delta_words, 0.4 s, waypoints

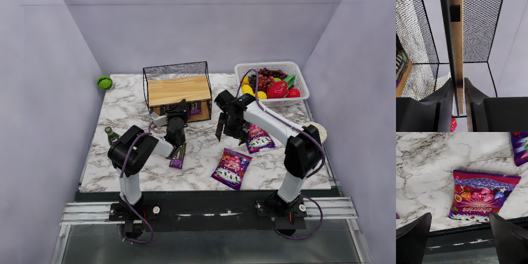R 140 832 449, 3 99 16, 97 1 -23, 80. L -70 789 617, -15 0 99, -1 -100 0, 14. Camera 954, 0 86 51, 100 0 0

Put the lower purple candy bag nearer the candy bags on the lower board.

R right 0 tipaway 0 open 1 L down 2 near 8 tipnear 1 close 10
